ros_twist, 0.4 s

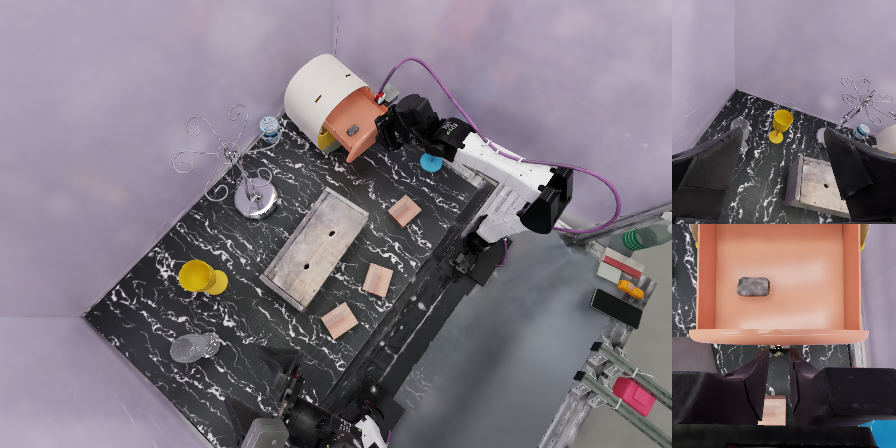R 410 -320 219, 76 -11 -64, -15 -99 0, 22. L 265 311 479, 98 22 2, 21 -94 26, 91. Camera 207 161 1056, 16 -23 -96, -79 -62 1

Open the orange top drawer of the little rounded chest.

right_twist: {linear: {x: -0.010, y: 0.003, z: 0.002}, angular: {x: 0.00, y: 0.00, z: 0.00}}
right_gripper: {position: 0.000}
left_twist: {linear: {x: 0.000, y: 0.000, z: 0.000}, angular: {x: 0.00, y: 0.00, z: 0.00}}
left_gripper: {position: 0.091}
